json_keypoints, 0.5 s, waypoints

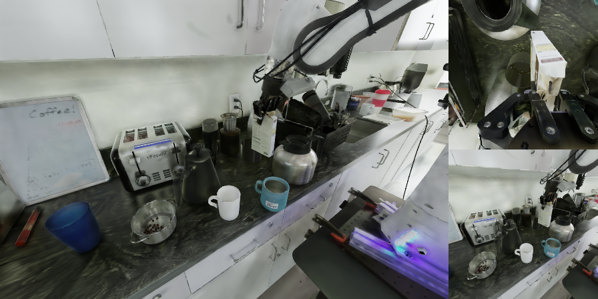R 476 199 235, 29 -2 -96, -11 99 -5, 25. Camera 46 627 443, 75 -44 -49, -52 -85 -3
{"arm": {"points": [441.1, 201.2, 349.5, 478.0, 176.7, 235.7, 473.1, 221.7, 233.4]}}

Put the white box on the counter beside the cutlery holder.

{"arm": {"points": [446.3, 204.8, 356.3, 481.0, 184.3, 241.0, 474.8, 228.9, 240.0]}}
